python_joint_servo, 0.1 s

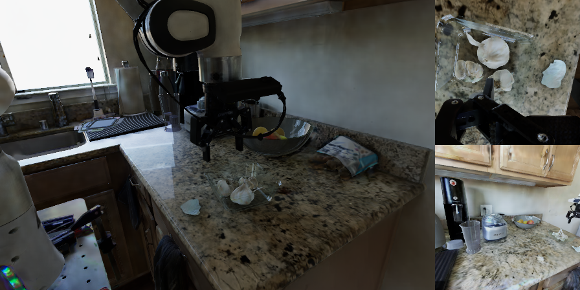R joints -16 -10 8 -150 5 141 -101, 420 -62 153, 0 0 -100, -100 2 0, 88. Camera 123 -492 386, 51 78 -37, 82 -56 -5
arm.servo_j([-0.278, -0.173, 0.136, -2.620, 0.081, 2.460, -1.763])
arm.gripper.move(0.088)

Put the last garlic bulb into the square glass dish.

arm.servo_j([-0.279, -0.168, 0.136, -2.613, 0.080, 2.461, -1.763])
